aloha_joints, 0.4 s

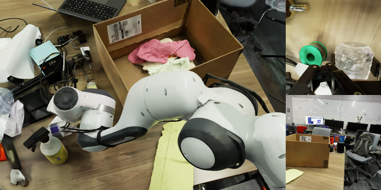R joints 26 63 22 -77 -47 143 -30, 575 515 42, 26 4 -96, -95 -17 -26, 59. Camera 93 372 996, 50 -11 -86, -23 -97 0
[0.457, 1.098, 0.382, -1.341, -0.815, 2.497, -0.529, 0.68]

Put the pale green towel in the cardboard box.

[0.450, 1.073, 0.421, -1.355, -0.697, 2.375, -0.426, 0.22]
